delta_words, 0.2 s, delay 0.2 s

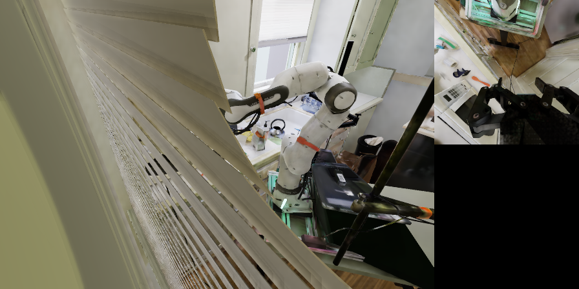R 10 605 781, 14 99 -4, -2 -4 -100, 88. Camera 938, 0 56 83, 100 0 0

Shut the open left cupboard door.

R left 6 up 16 near 41 tipaway 6 ccw 5 tipleft 6 close 43
